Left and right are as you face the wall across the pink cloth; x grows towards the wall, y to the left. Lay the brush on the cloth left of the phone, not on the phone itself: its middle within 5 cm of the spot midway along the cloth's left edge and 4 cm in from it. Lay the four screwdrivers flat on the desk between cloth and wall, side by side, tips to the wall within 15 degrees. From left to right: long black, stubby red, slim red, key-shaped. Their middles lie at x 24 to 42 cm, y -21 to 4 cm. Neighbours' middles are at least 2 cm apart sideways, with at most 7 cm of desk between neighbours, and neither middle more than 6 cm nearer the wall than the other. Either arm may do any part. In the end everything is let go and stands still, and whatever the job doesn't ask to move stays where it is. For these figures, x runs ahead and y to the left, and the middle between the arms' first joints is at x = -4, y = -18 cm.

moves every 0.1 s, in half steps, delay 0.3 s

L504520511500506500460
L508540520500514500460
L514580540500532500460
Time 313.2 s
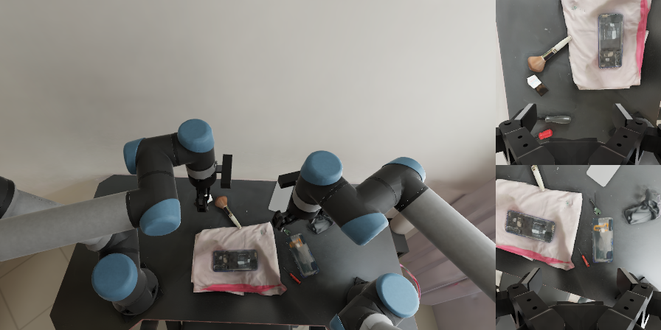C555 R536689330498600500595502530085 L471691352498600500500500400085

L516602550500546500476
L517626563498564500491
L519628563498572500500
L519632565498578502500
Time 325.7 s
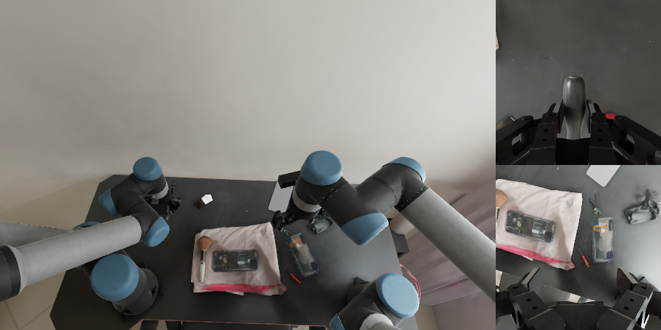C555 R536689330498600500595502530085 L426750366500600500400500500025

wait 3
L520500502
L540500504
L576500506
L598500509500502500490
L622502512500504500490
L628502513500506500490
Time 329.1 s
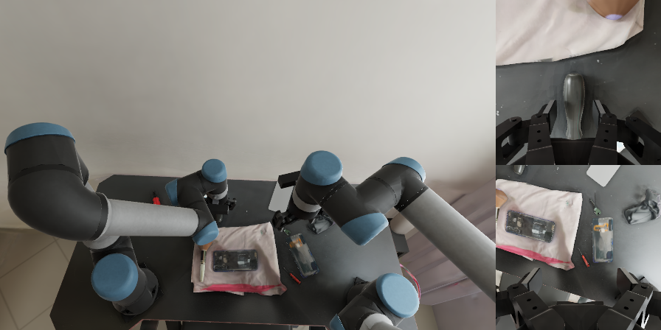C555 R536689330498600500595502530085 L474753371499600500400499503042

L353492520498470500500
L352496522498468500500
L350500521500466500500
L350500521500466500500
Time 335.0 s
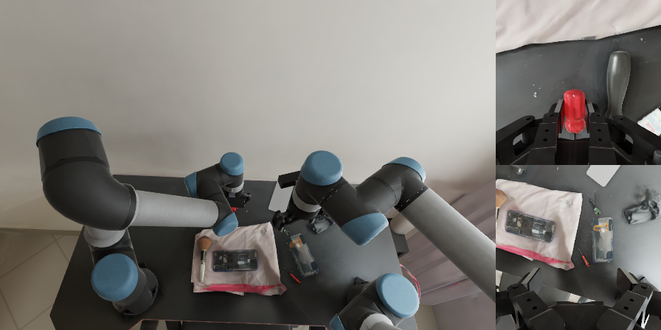C555 R536689330498600500595502530085 L490758378500600499400500504023

hold
hold
hold
hold
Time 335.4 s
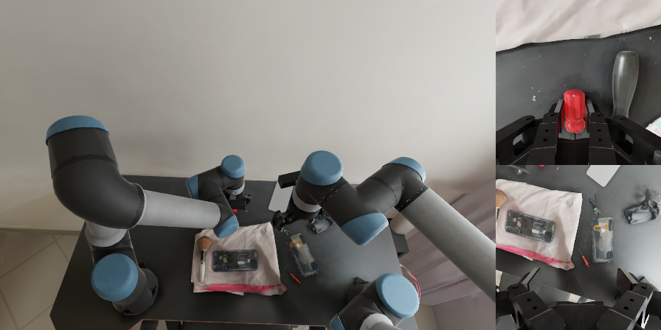C555 R536689330498600500595502530085 L489760377500600499400500504023

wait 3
R504524493500496500460 L500500500500500500514
R510546484500492500460 L500498500500500500513
R519588469500482500460 L500476500500500500513
R523610460500476498460 L500454500500500500507
R526634452500466498474 L490412500
R527636451500460498488 L480388498
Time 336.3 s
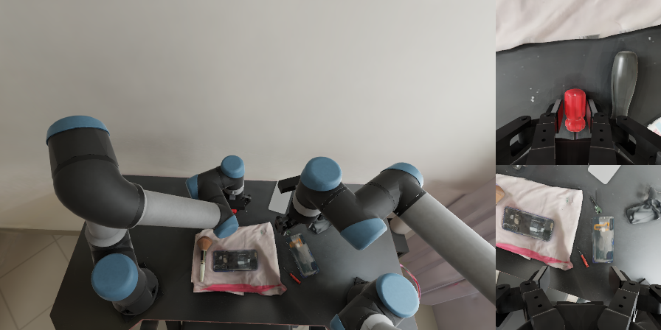C555 R538696328498600500594502535054 L489759377499600499400499504036

R529640449500458498500 L446382497
R529640449500458498500 L420394493
R526632452500464498500 L387420492
R526624456500468500500 L375440490
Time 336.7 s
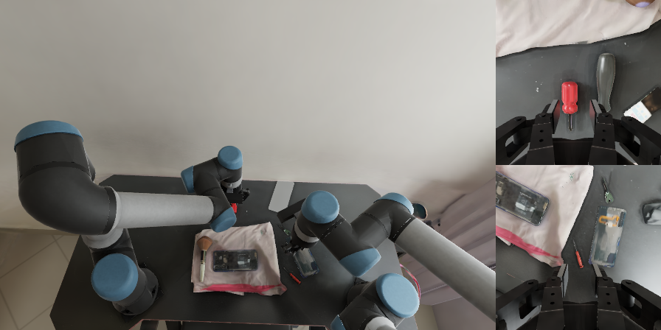C555 R543721319499600500583501556028 L485742377499600499400499504035

R519592467500480500500 L373458489
R516568475500488500500 L382462489
R507532487 L411472493
R504516493 L436480495
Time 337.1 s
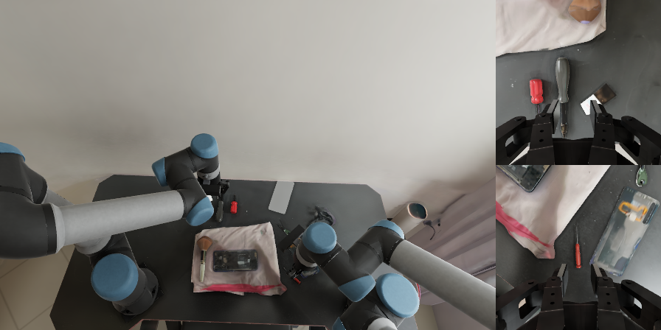C555 R547743311499600500570500571028 L464730375499600499400499504035

L472490498
L488496498
hold
hold
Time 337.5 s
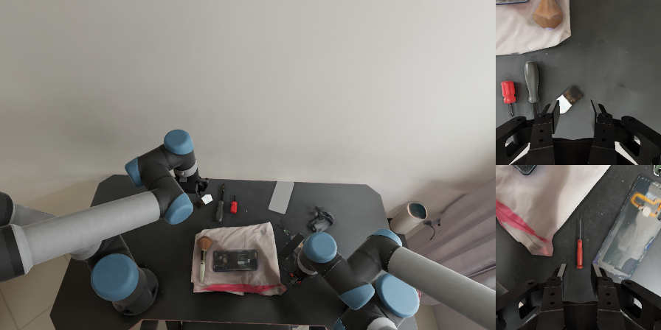C555 R548747310499600500569500572028 L451726374500600499400500504035

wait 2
R492520509
R486540517
R484564519
R489570514
R495556505
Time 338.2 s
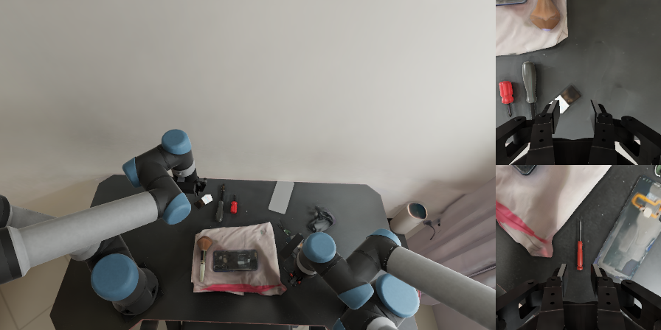C555 R547750311500600500569500572028 L451726374500600499400500504035

R500536502
R500514500
R500506500
hold
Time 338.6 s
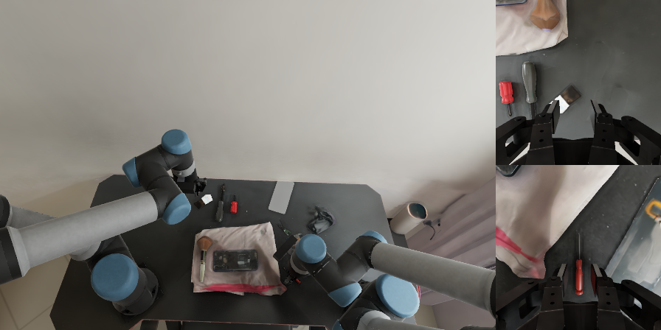C555 R545760313500600500569500572028 L451726374500600499400500504035

hold
hold
R500498500500500498472
R500498500500500498472
R500498502500500500475
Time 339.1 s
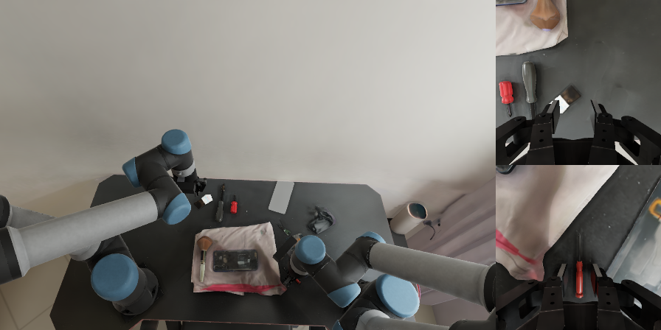C555 R545761313500600500569500572028 L451726374500600499400500504035

R500498502500500500489
R500474500500500500493
R500448500500500500493
R498436502500500502493
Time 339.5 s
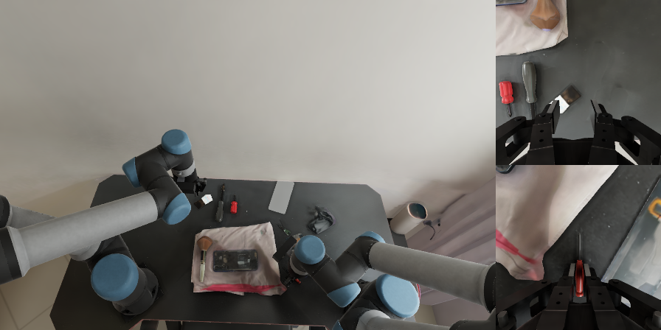C555 R545761313500600500569500572008 L451726374500600499400500504035

R497440503
R498464502
R497482503
hold
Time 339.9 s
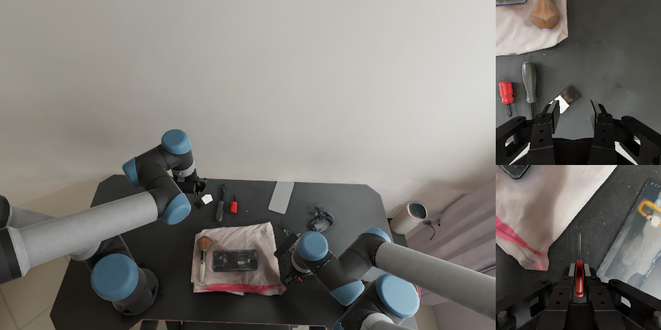C555 R546752312501600499569500572008 L451726374500600499400500504035

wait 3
R488498520500504500493
R476500538500508500493
R454500572500520500493
R442500592500528500493
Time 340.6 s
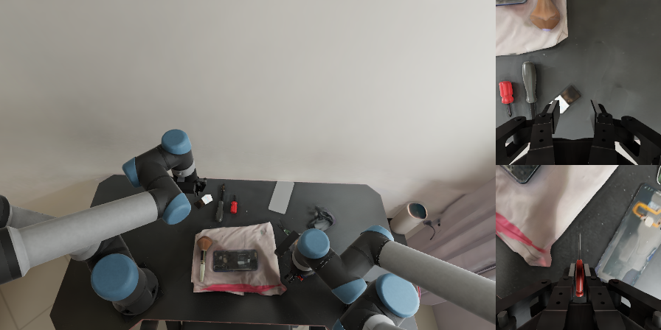C555 R545750313500600500569500572008 L451726374500600499400500504035

R429500612500540500493
R426502615500546500493
R426502619500552500493
R426502619500554500493
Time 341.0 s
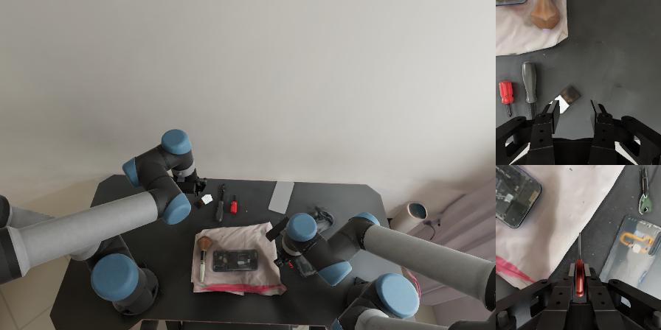C555 R535750328500600500580500560008 L451726374500600499400500504035

R426502617500554500493
R424502619500554500493
R426502619500548500493
R426502619500546498493
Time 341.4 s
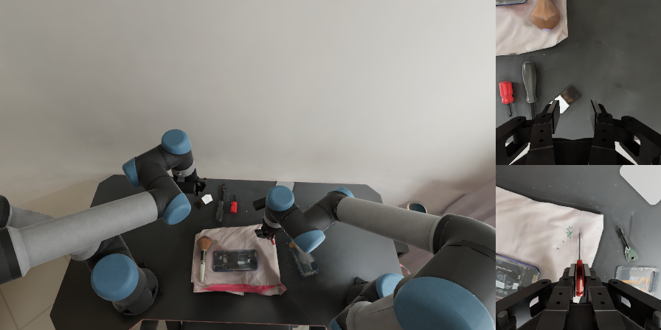C555 R522750350500600500595500531008 L451726374500600499400500504035

R432514610500536498493
R435528605500528500493
R459548569500514500493
R478558538
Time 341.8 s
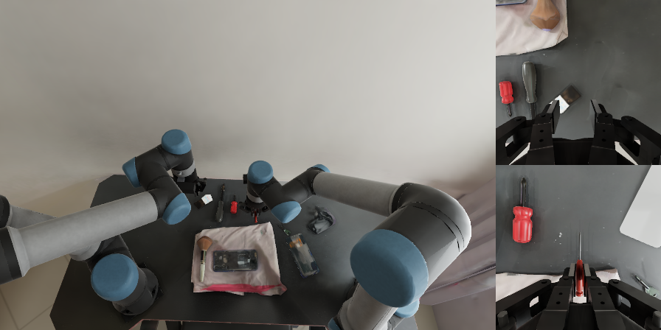C555 R508750371500600500600500502008 L451726374500600499400500504035

R494548509
R497532503
R500514500
R500508498
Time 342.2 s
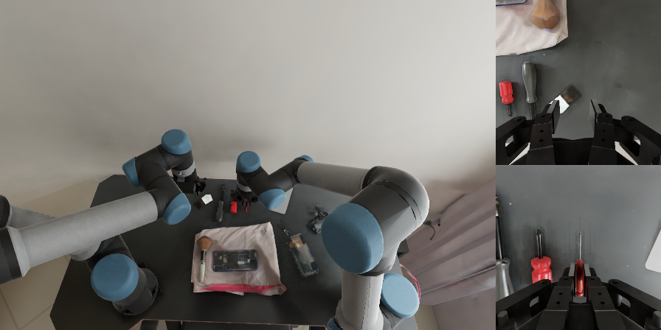C555 R502759381500600500600500496008 L451726374500600499400500504035

R502504498
R502504498
R502504498
hold
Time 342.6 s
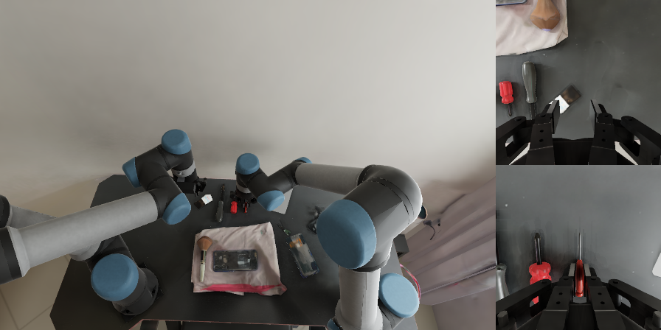C555 R502761381500600500600500496008 L451726374500600499400500504035

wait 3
R500500500500500500519
R500500500500500500519
R500478500500500500518
R500456500500500500508
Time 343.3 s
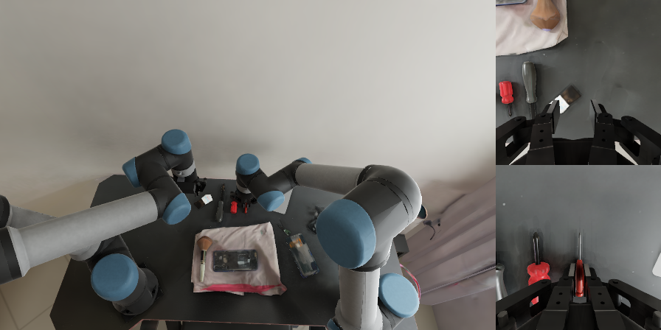C555 R502761381500600500600500496008 L451726374500600499400500504035

R526432483500486500500
R554424468500472500500
R582442450500444502500
R591466446500426502500
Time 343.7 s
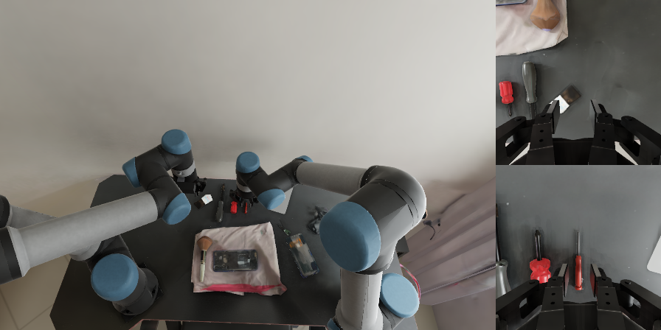C555 R503755380501600500600499497026 L451726374500600499400500504035

R594488442500412502500
R589492445502412500500
R587494449502418500500
R589494447502422500500
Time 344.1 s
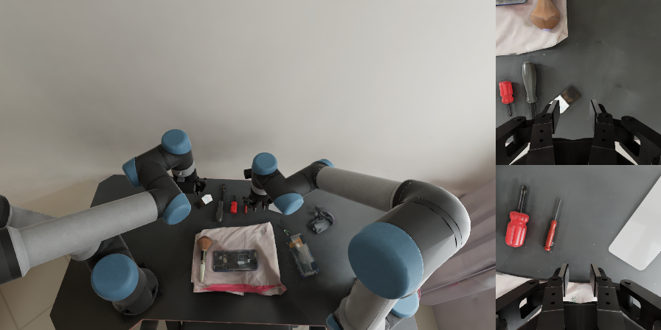C555 R519748370501600499592500539026 L451726374500600499400500504035

R572494460500446502500
R551494470500466502500
R523496487500488502500
R509496494
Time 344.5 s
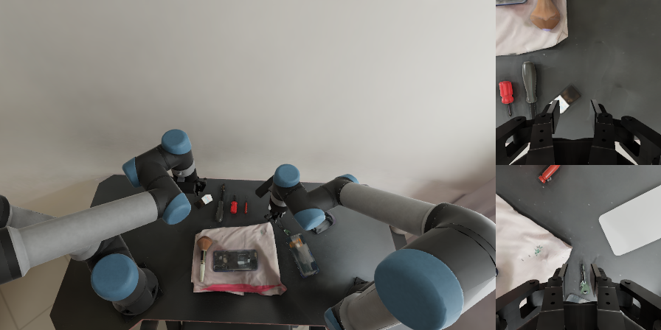C555 R535748360501600499563500578026 L451726374500600499400500504035

hold
R500496502
R500496502
R500496502
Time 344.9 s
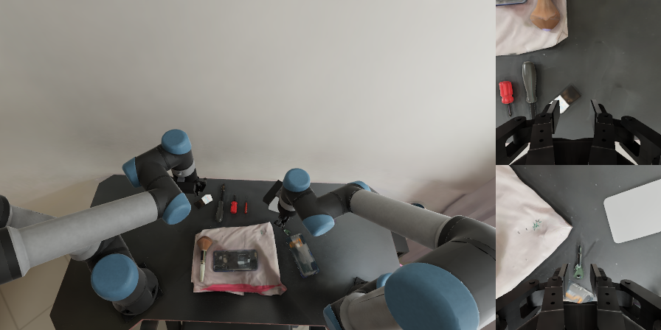C555 R538748358500600499559501581026 L451726374500600499400500504035

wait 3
R498520500502508500500
R498542500502514500500
R500564498500514498500
R500568498500508498500
R500554498
R500538498
R500516498
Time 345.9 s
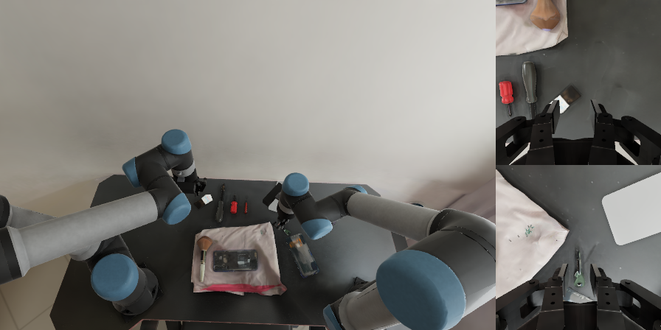C555 R538757359500600500564500576026 L451726374500600499400500504035

R503510497
R503504497
R503504497
R500502498
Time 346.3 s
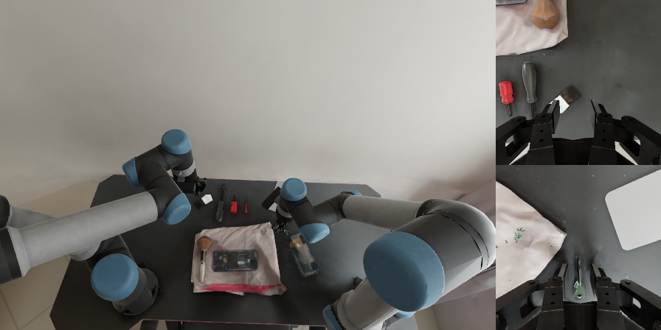C555 R537761359500600501565499576026 L451726374500600499400500504035

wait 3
R500502498498500500474
R500500498498500500474
R500500500500500500477
R500498502500500500491
R500474502500500500495
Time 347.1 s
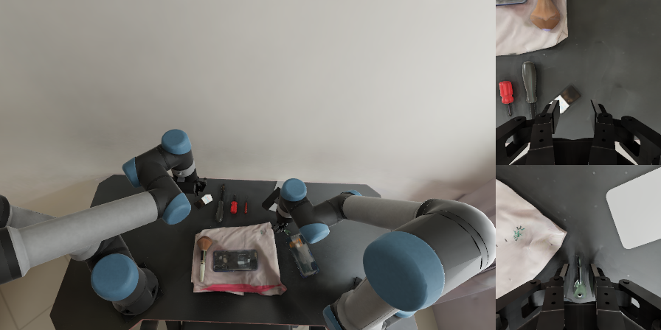C555 R538761358501600500565500576009 L451726374500600499400500504035

R500448500500500500495
R500434502502500502495
R498440502
R498464502
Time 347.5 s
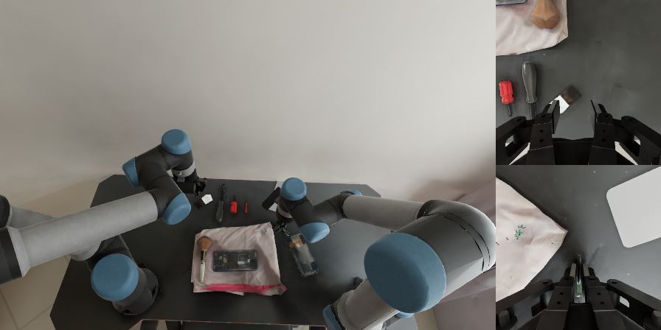C555 R538757358501600499565500576005 L451726374500600499400500504035

R497482503
R499496504
R499496504
hold
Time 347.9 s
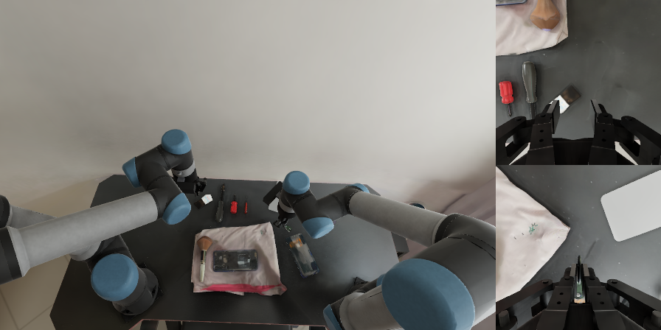C555 R538750358500600500565500576005 L451726374500600499400500504035

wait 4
R484500517500516500495
R466500534500530500495
R445502556498560500495
R438502562498578500495
R434504568498594500495
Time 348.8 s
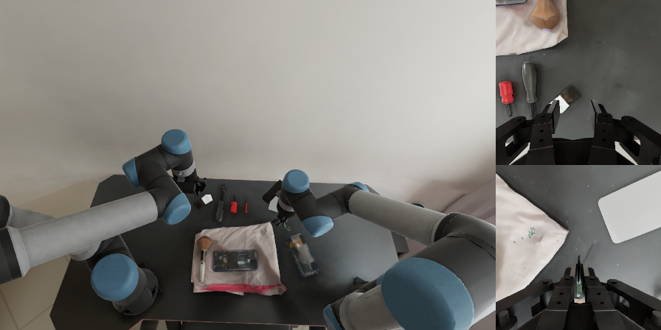C555 R535750361500600500571500570005 L451726374500600499400500504035

R437504564500594498495
R432516569500586498495
R425526574500576500495
R444546553498544500495
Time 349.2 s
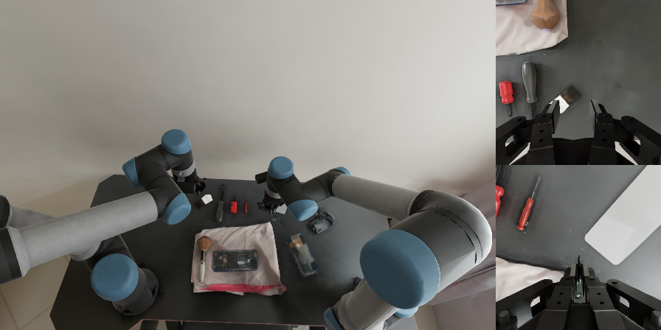C555 R524750374500600500597500524005 L451726374500600499400500504035

R467558532498518500495
R490552508
R495538503
R498518498
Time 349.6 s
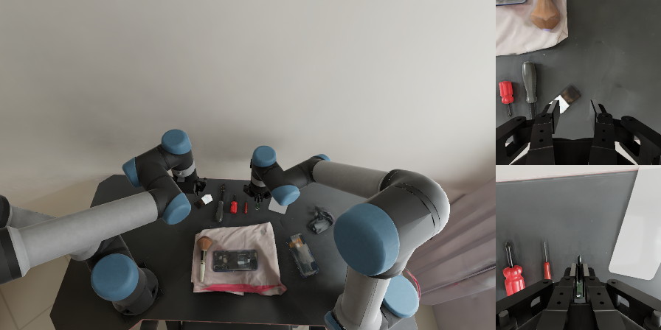C555 R514756384500600500600500491005 L451726374500600499400500504035

R499512496
R499506494
R499506496
R501506496
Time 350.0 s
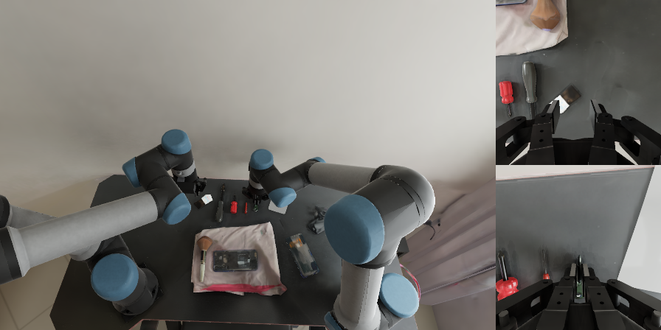C555 R513760385500600500600500491005 L451726374500600499400500504035

R501506496
hold
hold
hold
hold
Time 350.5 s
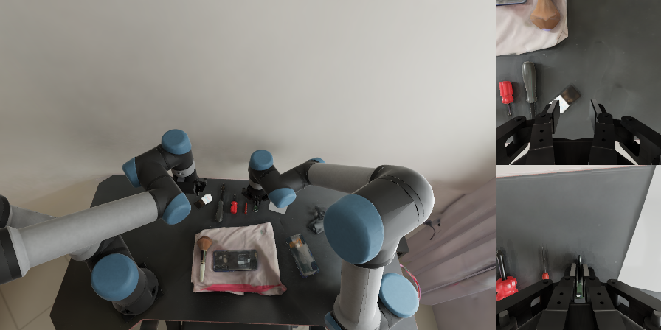C555 R513760384500600500600500491005 L451726374500600499400500504035

R500500500500500500521
R500500500500500500521
R500480500500500500521
R500460500500500500509
R503422497
